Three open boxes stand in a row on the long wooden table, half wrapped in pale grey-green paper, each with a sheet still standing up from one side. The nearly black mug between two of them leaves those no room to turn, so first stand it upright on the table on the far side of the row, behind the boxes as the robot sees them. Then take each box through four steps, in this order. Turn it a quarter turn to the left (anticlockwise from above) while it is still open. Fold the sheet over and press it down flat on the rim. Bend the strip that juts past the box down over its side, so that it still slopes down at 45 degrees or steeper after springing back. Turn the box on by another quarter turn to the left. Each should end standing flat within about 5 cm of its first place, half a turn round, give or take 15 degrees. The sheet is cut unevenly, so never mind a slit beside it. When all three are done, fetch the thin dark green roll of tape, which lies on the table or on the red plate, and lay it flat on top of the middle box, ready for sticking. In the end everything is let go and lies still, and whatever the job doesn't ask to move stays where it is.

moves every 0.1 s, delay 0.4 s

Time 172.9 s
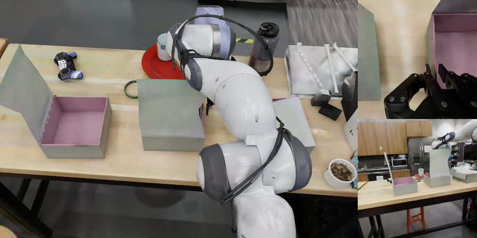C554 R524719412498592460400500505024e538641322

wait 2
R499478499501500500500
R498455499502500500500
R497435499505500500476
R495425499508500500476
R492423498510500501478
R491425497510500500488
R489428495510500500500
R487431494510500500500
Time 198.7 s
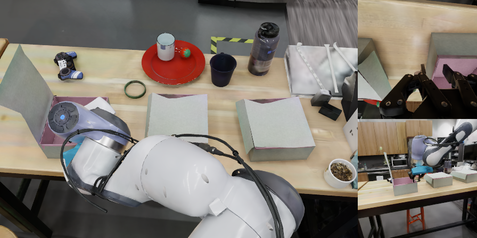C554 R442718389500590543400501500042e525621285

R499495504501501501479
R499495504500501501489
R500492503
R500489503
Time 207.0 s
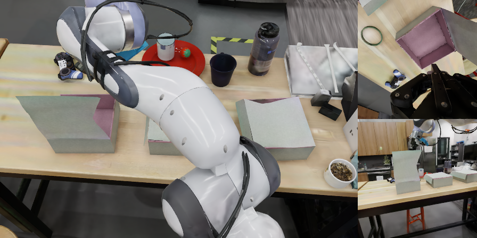C554 R439673412467594503447484417000e521633308

R492468457495524493500
R490476459495522493500
R490485468496518494500
R487494470497517494500
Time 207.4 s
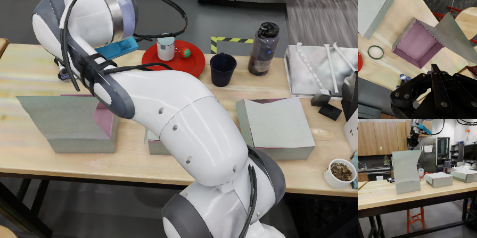C554 R439655397474596505424483438000e521628300

R485501468496518493500
R487503473497515494500
R484510473497515493500
R484517474496517493500
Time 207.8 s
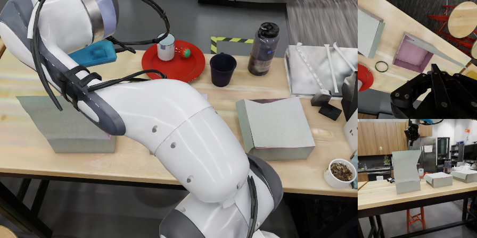C554 R436648384480598505412485455000e520627296

R483528479496518492500
R482538484496519491500
R485543498497517492500
R489544510498516493500
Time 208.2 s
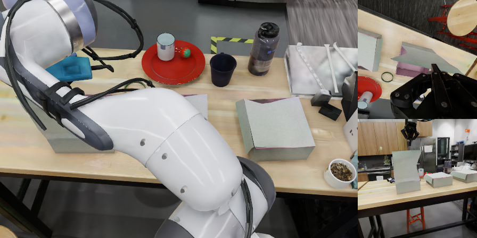C554 R431649374488599504404489474000e517627294

R493533528501511498500
R494522541504506502500
R496514549506502505500
R497510552506501506500
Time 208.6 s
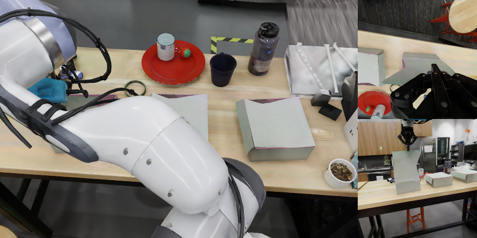C554 R427658369496600501400496493000e514628294

R497509551507499506500
R495514550507497505500
R494519549506496505500
R494523548506496504500
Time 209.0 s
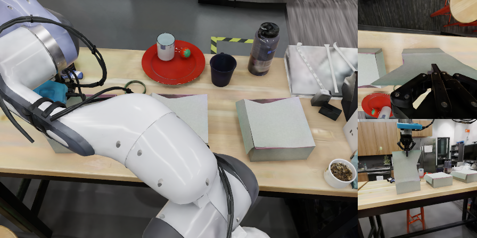C554 R426665379496600504400495502000e512630297

R494528547505496503500
R494531545504496503500
R494532542504496502500
R495534541504496502500
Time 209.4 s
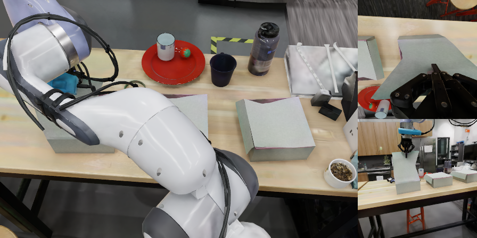C554 R426668392491599511401490503000e512632301

R495535539503496502500
R495536537503496502500
R496539534502496501500
R495542532502497501500
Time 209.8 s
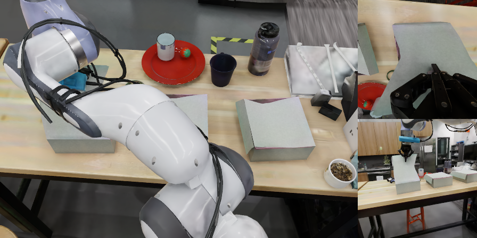C554 R426677404488598515401488503000e511635305

R495542530501497500500
R495544527501496500500
R496543524501496500500
R496539522501496500500
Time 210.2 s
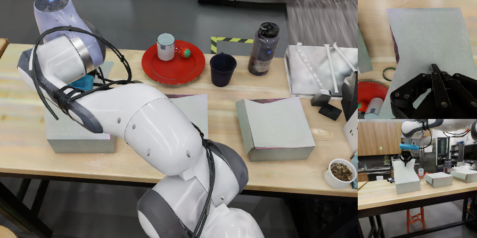C554 R426688414488598517401487502000e509640310

R497532519501496500500
R497527515500496500500
R497522512500497500500
R497519510501497500500
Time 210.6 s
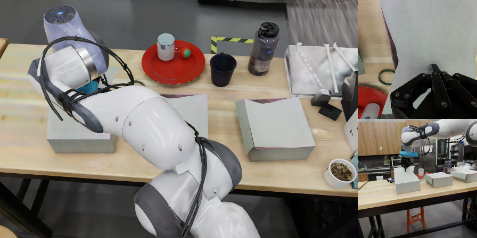C554 R426699419488598517401488503000e507644313

R496516509501497501500
R497514509501497501500
R498514508501497500500
R498514507500497500500
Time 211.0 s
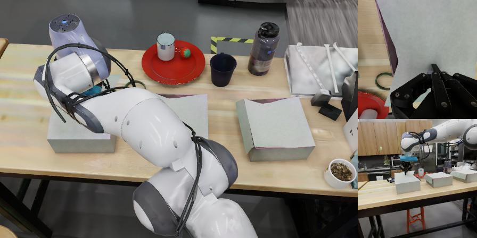C554 R426708422489598516401489503000e506647316

R498515507500497500500
R498513507501497500500
R498510507501497501500
R499507507501497501500
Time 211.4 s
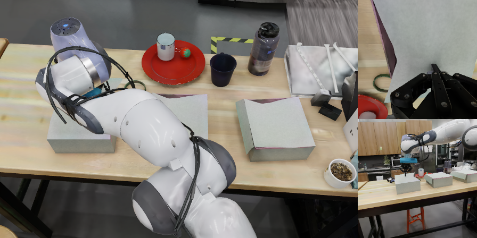C554 R425711423489598516401489503000e506648317

R499506506501496501500
R499505505501496500500
R499505505501496500500
R499505504
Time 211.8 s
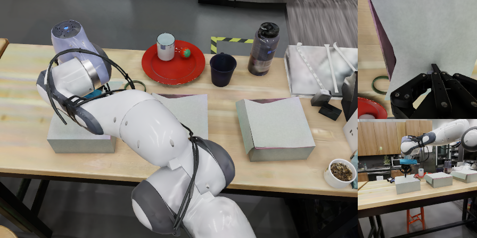C554 R425714424489598515401489503000e505649317

R499505503
R499505502
R499505501
R499505501
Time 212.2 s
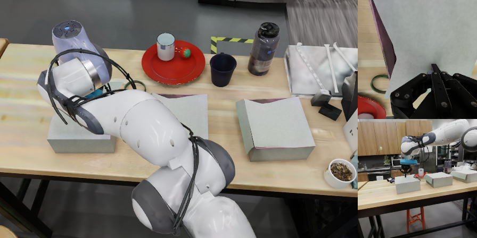C554 R425714424489598516401489501000e505649318

R499504501
R499504501
R499504501
R499504501
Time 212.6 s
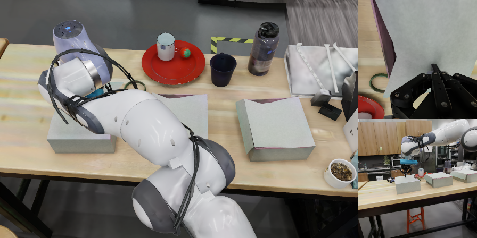C554 R425714425488598516401488499000e506649318

R499504501
R499504501
R499504501
R498497513502501502500
R497490526504501504500
R497491539509501507500
R497491546513500509500
R496500538512500508500
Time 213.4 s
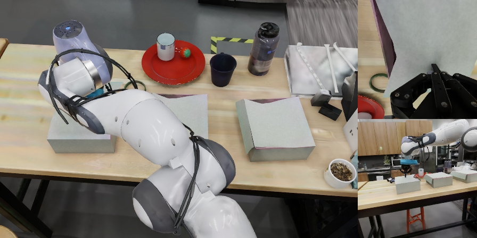C554 R425714425488598516401488499000e506650318

R497509526508500505500
R497517509502500502500
R497520497499500499500
R497519490496500498500
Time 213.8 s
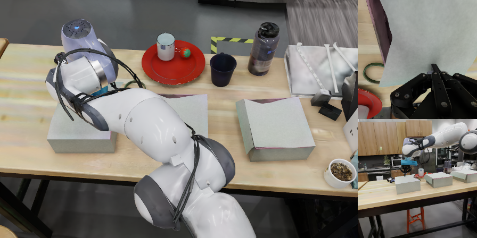C554 R425714436482595526402482498000e506653321

R498518486495500497500
R483505489498500499500
R470494492500500500500
R470487494
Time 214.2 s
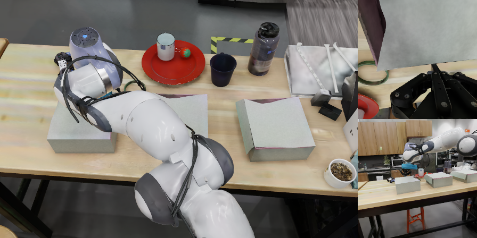C554 R425722441481594528402481497000e506656323

R465477496502502502500
R462470499503503503500
R461473489503503504500
R461479478502503505500
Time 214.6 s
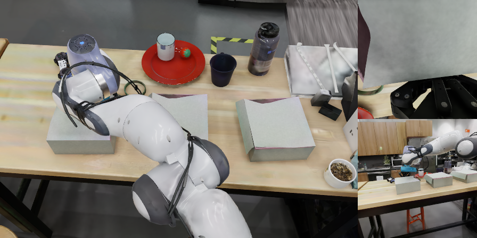C554 R421727439481594527402481496000e504660324

R465485472501503504500
R470488465500503504500
R475489459499503503500
R482488456497503502500
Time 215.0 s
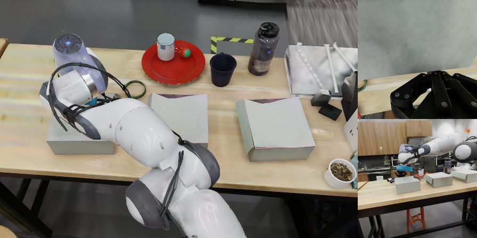C554 R410723438477593529403478494000e500664324

R487486450495503500500
R490485447494503498500
R493485448494503497500
R496487446493503496500
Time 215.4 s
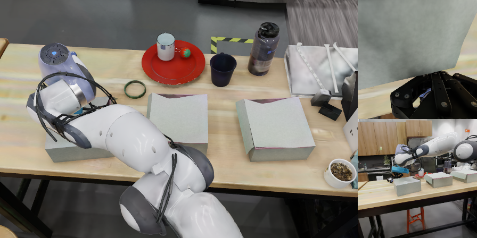C554 R400723431473591530404474493000e497663321

R499488443493503495500
R502488445493503495500
R494488454494504496500
R486488463496504498500
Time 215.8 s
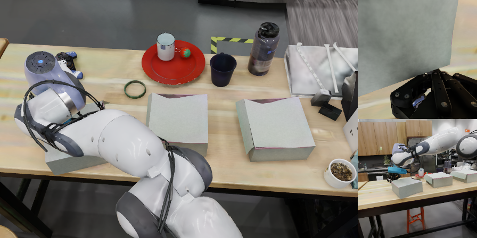C554 R393723418473593526404473494000e496657317

R477488471498504500500
R471489476499504502500
R486489471498504500500
R502490466497503498500
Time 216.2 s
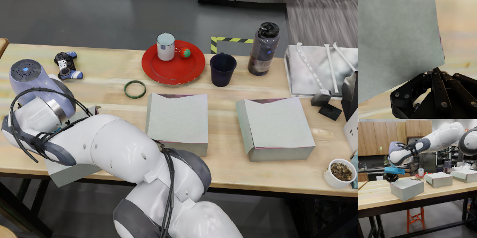C554 R388722405475594522403475494000e495654312

R516491461496503496500
R527489455495504495500
R534488449494504494500
R537487447494504494500
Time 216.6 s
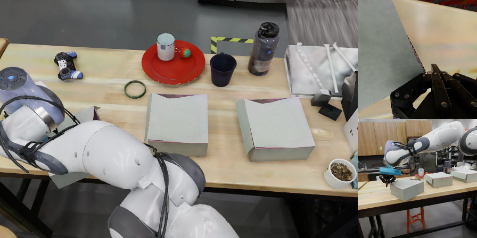C554 R381722398474594520404474495000e493653310

R540487445494504493500
R541486445494504493500
R540487447495504494500
R534487458496504495500
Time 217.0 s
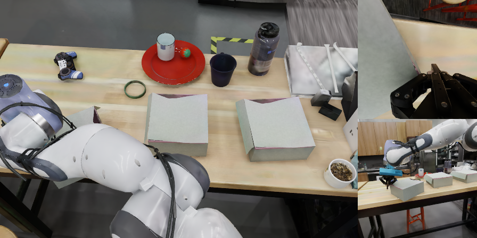C554 R384723388477596517403477495000e495647306

R531487463496504496500
R528488468496505496500
R526488470496505496500
R523488473497505497500
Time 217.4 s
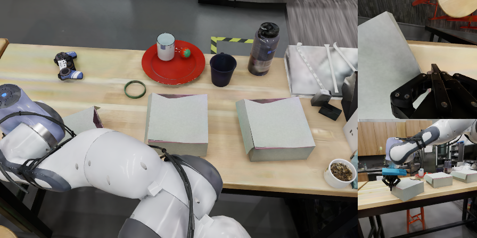C554 R391723376482598513402482495000e500639301

R520487475497504497500
R518487478497504498500
R517487480497505498500
R516487481497505498500
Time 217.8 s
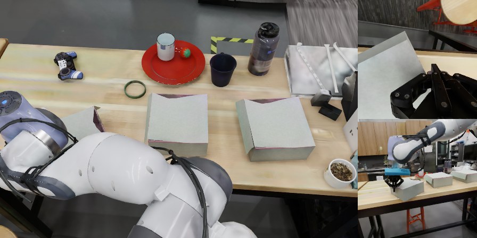C554 R396723369485598511401485496000e504635297

R516487481497505498500
R515487481497505498500
R514487484497505499500
R512487487498505499500
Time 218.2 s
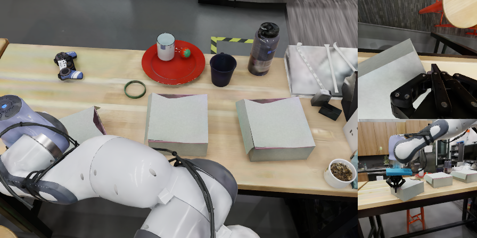C554 R398723365487599510401487496000e506633295

R511487489498504499500
R510487489498504499500
R509487490498504499500
R509487490498504500500
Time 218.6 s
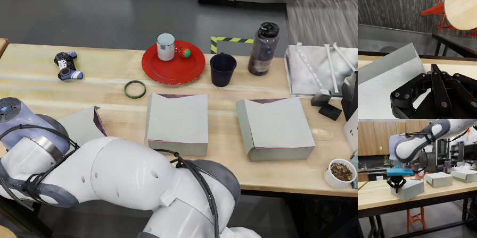C554 R400723363488599509401488496000e507632294

R508488491498504500500
R507492494499503500500
R504496497
hold
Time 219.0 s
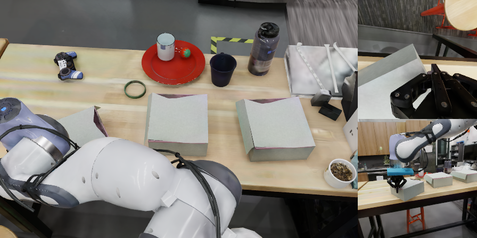C554 R401722362488599509401489497000e507631293

R500503502
R499503503
R498502503
R497501502
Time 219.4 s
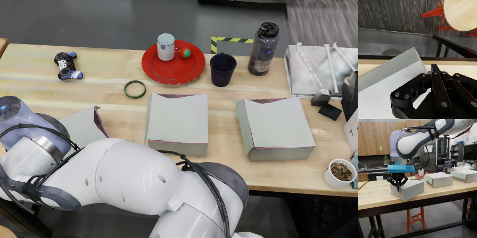C554 R402719360489599508401489500000e509629291

R497501502
R497501502
R497501502
R497501502
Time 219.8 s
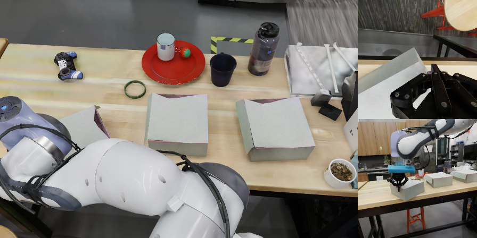C554 R403719360489599508401489500000e509629291

R497501502
R497501502
R497500502
R497499502
R497499502
R498499501
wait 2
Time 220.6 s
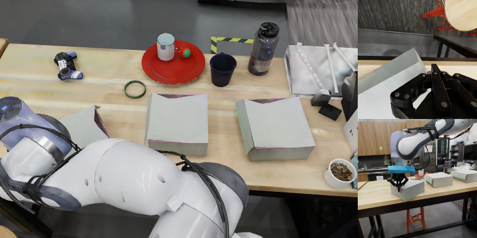C554 R403720360489599508401489500000e509629291

hold
hold
R500500497499500499500
R501500495
